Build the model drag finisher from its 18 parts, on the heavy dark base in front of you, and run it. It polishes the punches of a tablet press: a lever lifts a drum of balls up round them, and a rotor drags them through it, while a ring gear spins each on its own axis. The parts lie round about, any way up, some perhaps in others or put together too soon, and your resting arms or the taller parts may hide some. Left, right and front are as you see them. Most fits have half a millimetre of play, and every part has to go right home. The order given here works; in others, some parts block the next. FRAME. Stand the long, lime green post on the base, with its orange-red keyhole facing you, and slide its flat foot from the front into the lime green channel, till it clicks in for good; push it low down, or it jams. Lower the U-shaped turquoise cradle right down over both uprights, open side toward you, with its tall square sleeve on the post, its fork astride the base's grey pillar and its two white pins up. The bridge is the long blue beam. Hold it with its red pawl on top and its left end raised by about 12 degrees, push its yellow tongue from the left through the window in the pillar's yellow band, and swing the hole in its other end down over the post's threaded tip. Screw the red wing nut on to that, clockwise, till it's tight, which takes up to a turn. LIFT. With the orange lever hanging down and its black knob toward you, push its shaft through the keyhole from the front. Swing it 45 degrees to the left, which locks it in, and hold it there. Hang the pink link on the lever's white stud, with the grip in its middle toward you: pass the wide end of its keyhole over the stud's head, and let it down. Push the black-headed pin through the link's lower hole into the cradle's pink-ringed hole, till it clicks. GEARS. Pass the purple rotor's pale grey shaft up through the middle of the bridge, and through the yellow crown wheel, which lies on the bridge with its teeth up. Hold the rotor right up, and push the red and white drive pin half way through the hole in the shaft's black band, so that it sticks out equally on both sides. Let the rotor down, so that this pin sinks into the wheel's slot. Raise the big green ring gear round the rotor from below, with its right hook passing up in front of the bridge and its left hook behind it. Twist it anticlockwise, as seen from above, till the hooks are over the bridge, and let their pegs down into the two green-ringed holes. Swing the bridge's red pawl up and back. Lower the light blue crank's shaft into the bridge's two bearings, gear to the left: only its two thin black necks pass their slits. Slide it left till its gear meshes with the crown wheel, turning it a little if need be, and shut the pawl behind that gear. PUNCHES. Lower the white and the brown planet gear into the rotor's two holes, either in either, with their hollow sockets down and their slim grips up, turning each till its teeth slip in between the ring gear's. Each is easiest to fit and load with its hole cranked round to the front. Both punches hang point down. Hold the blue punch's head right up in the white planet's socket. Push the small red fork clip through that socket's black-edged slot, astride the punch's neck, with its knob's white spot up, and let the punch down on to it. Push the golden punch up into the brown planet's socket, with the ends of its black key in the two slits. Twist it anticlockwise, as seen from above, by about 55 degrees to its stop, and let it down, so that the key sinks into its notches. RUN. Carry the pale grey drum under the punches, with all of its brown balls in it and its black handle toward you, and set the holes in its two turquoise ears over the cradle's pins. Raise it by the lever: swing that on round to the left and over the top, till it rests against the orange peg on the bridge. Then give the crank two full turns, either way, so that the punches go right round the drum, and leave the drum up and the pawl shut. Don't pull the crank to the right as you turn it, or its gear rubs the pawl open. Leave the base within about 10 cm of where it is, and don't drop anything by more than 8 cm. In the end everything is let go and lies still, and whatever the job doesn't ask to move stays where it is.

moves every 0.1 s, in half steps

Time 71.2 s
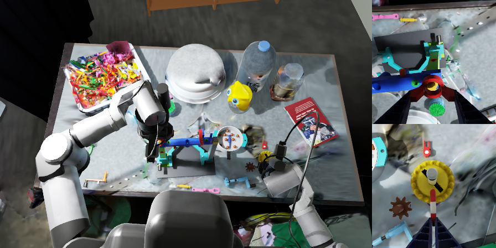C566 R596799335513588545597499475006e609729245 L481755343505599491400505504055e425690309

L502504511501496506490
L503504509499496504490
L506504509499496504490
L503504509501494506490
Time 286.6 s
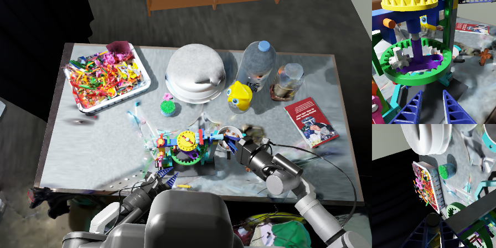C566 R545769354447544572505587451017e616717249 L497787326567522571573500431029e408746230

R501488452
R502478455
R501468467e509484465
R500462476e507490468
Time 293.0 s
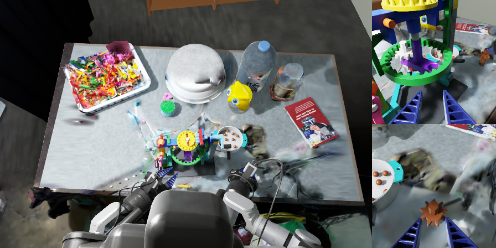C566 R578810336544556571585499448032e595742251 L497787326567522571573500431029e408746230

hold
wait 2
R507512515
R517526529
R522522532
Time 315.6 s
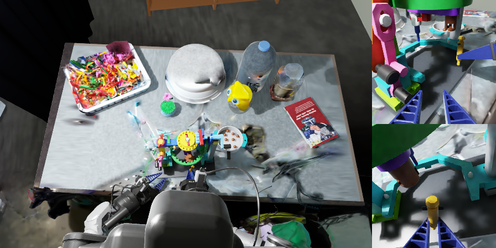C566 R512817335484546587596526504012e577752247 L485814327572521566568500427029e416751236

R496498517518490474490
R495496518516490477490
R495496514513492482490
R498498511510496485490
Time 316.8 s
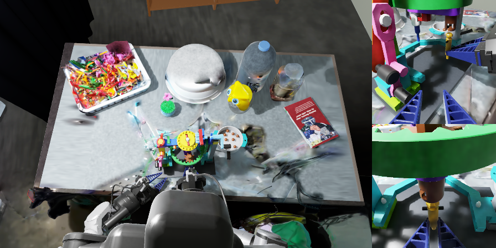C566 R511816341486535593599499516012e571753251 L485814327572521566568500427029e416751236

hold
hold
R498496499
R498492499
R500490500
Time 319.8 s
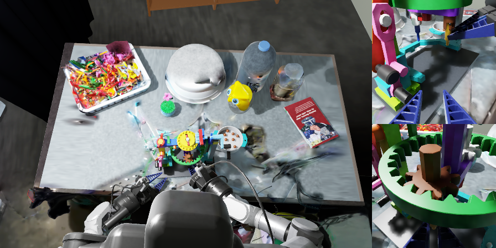C566 R509806341436534569573499569012e596738260 L485814327572521566568500427029e416751236

R508504503499482497490e510484521
R505504503499478497490
R501502503501468498490
R502502501502460497490
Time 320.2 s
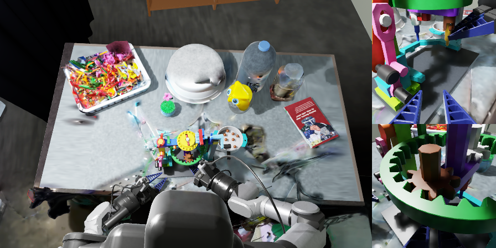C566 R509807341424534556559501580012e596730272 L485814327572521566568500427029e416751236

R504504501502458494490
R508504503502464494490
R504504501502468497490
R503504502502480497490
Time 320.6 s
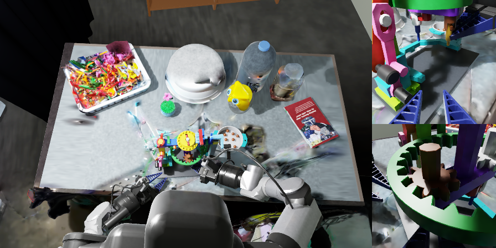C566 R509807340414535536538499592012e591722287 L485814327572521566568500427029e416751236

R504504505501490498490
R502504501e504512488
R502506501501502498490e508516481
R504508505500506500490
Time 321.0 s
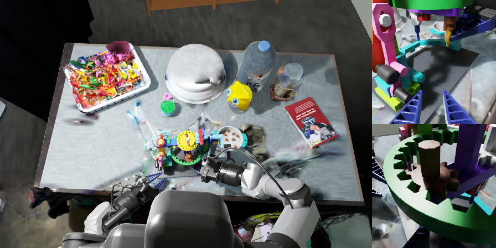C566 R510808341413535534536498593012e590723286 L485814327572521566568500427029e416751236

R500508500
R500506500
R501504498e506506492
Re506504492
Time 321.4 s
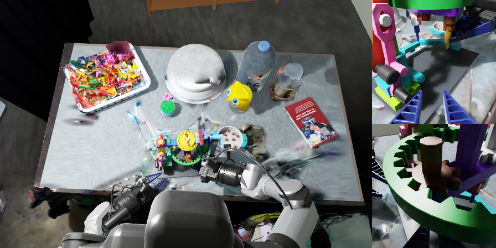C566 R509808341413535534536499593012e590724286 L485814327572521566568500427029e416751236

hold
hold
hold
hold
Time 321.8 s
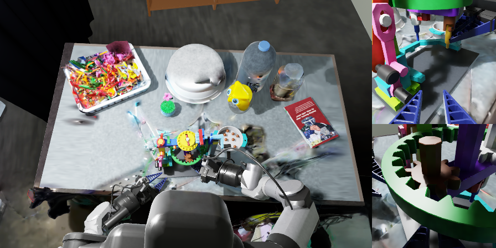C566 R509808341413535535536499593012e590724285 L485814327572521566568500427029e416751236

R502500501500502500514
R502500501500502500510
R500500500500500500507
hold
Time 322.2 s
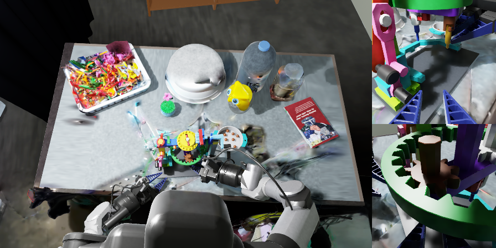C566 R510809341413535535537499593021e591724284 L485814327572521566568500427029e416751236

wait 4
R521492483
R546484466
R561484462500508500500
R559484463501516503500
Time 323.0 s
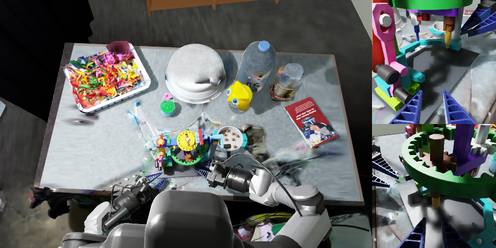C566 R519806335415535538540498592021e599721279 L485814327572521566568500427029e416751236

R548488470499516504500
R551492475499524504500
R561492479501532503500
R561500479496536502506
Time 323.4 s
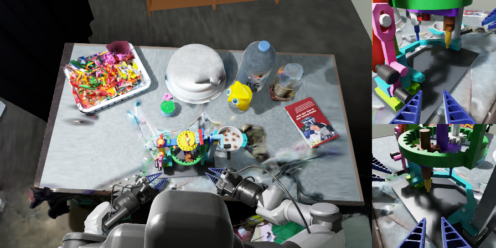C566 R531804331423533554557498582022e608721266 L485814327572521566568500427029e416751236

R551498489493538503506
R542502495493538503506
R539504500493538503500
R537508503491536503500
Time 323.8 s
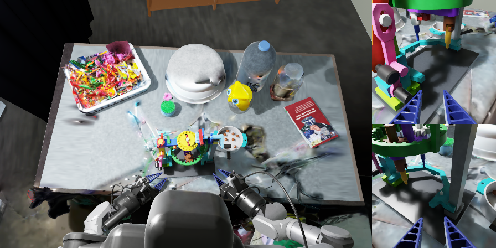C566 R540805331440536572577502564028e611724251 L485814327572521566568500427029e416751236

R535510505489536502500
R535512509490536500500
R533512513489536502500
R534514518486536503500
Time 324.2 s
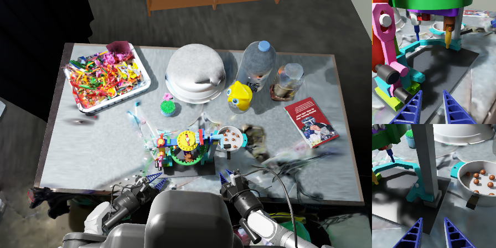C566 R548808333460542582591506541029e609730240 L485814327572521566568500427029e416751236

R531516519484536501500
R525516524482532497500
R519516525482530495500
R516512533483528493500
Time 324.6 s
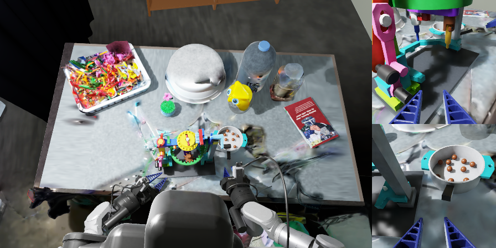C566 R554812338483554582598508516029e607731248 L485814327572521566568500427029e416751236

R509514533480526494500
R507510539480524494500
R503506534481520492500
R503504527487516494500
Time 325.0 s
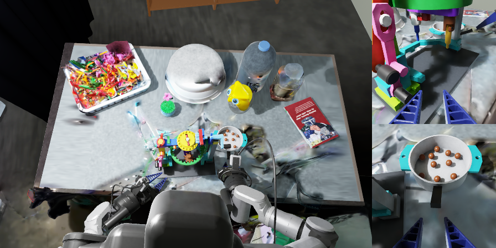C566 R556814345499566576600504498029e603732260 L485814327572521566568500427029e416751236

R501504523492510494500e477512523
R505508518492508494500
R505504518492508497500
R504502515495506497500
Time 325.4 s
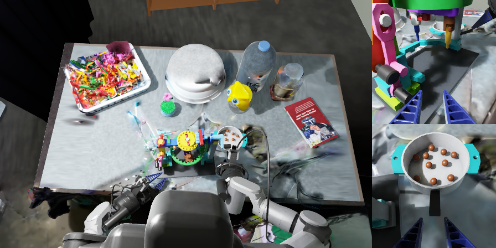C566 R556816348505570571600500492029e599734264 L485814327572521566568500427029e416751236

R503502514495506497500
R502504511495506497500
R503500509
R504504505
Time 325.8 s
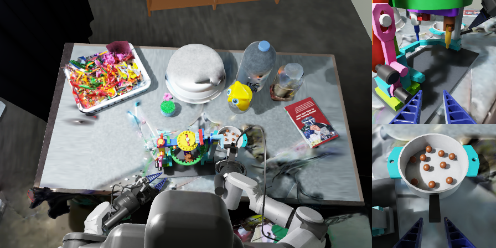C566 R556816350509571570599498489029e597734267 L485814327572521566568500427029e416751236

R504506505
R499504504
hold
hold
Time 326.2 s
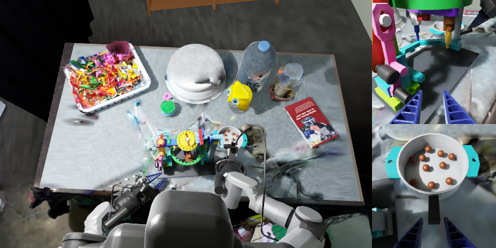C566 R556817350509571570599498489029e596735267 L485814327572521566568500427029e416751236

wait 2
R503518517
R504534532
R507536532
R507532525
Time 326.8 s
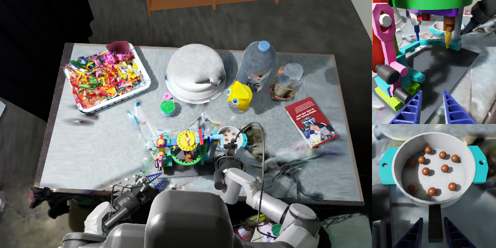C566 R557823356508571570599499489029e592736270 L485814327572521566568500427029e416751236

R505518513
R504508505
R501502503498498499478
R500500500498498499478
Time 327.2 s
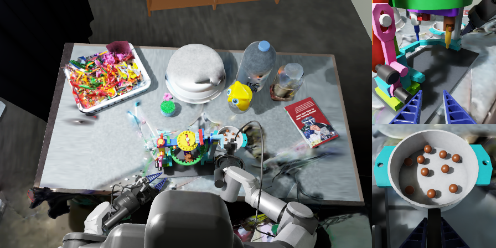C566 R557824357508572569599498490017e591737271 L485814327572521566568500427029e416751236

R502500501500500500488
R500500500500500500491
R500500500500500500491
R501500498500500500491
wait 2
R502482501
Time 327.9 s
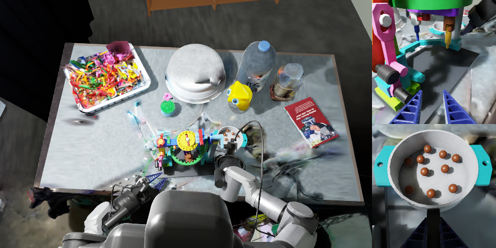C566 R557824357509572569599498490016e591736271 L485814327572521566568500427029e416751236

R500464500
R498454503
R497454505
R498472503
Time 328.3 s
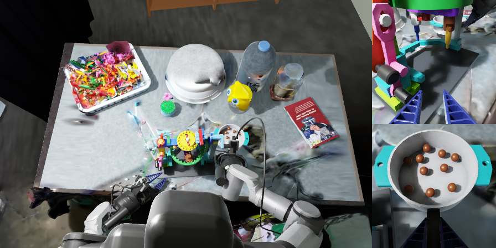C566 R558816357509572569599498490016e595733271 L485814327572521566568500427029e416751236

R497488505
hold
hold
hold
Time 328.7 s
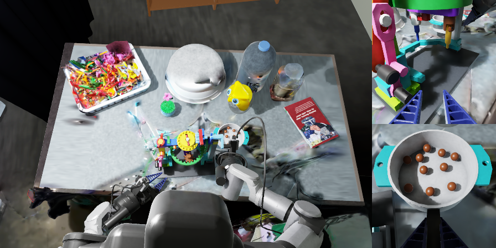C566 R557816357508572569599498490016e596732271 L485814327572521566568500427029e416751236

hold
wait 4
R512496472500496500490
R521492444500492500490
R524494429499490502490
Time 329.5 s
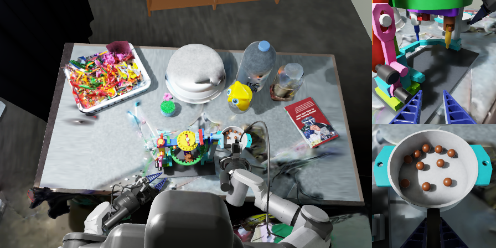C566 R561814351506572570600498493016e601730267 L485814327572521566568500427029e416751236

R516494428499488502490
R517496426499488502490
R512498426499488502490
R506500424499484502490e533482442
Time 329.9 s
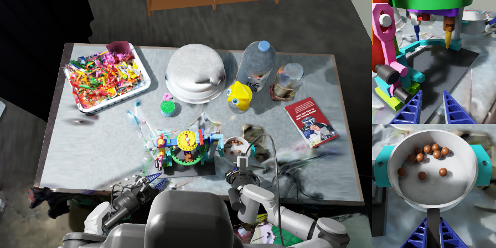C566 R564813337500571570600498502016e609725257 L485814327572521566568500427029e416751236

R496502422499482502490e527484441
R495502423497484501490
R481502429499480502490
R468506430499478502490
